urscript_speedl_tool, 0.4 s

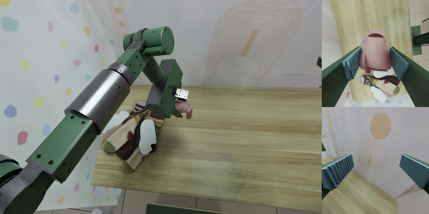R 337 338 268, -30 24 92, 89 -26 36, 86. L -3 573 276, 33 94 -10, -28 0 -96, 49. Camera 817, -10 89 44, 99 12 0

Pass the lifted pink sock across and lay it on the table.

speedl(in_tool([-0.086, -0.312, 0.239, 0.98, -0.10, -0.23]), a=5) # right
rq_move(1) # right
speedl(in_tool([0.000, 0.000, 0.000, 0.00, 0.00, 0.00]), a=5) # left
rq_move(122) # left
